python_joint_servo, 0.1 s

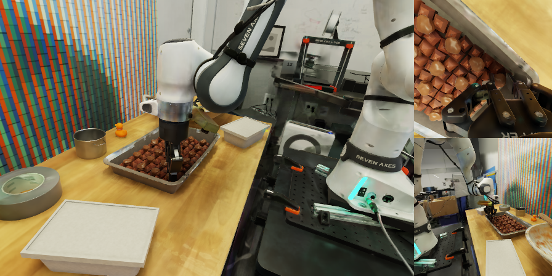R joints 6 25 16 -133 -14 157 -9, 471 212 40, -2 2 -100, -68 73 2, 24. Camera 194 665 417, 34 -83 -44, -90 -42 11
arm.servo_j([0.100, 0.442, 0.285, -2.315, -0.240, 2.733, -0.165])
arm.gripper.move(0.024)

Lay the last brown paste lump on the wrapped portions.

arm.servo_j([0.131, 0.432, 0.255, -2.324, -0.274, 2.743, -0.127])
